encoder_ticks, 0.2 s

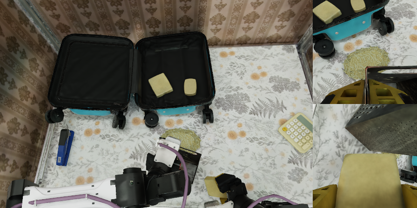R joints 94 36 33 -58 30 -28, 68 -139 132, 45 45 -77, 75 27 60, 65. L joints -83 77 62 -45 -42 -49, 169 20 201, 72 -24 -65, -31 -95 1, 2. Camera 14 -12 898, 41 11 -90, 5 -99 -10
3114,2457,2423,1386,2385,1731,65,1109,2920,2752,1536,1568,1490,2

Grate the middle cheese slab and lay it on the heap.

2836,2428,2435,1423,2137,1537,64,1105,2929,2752,1518,1577,1495,0
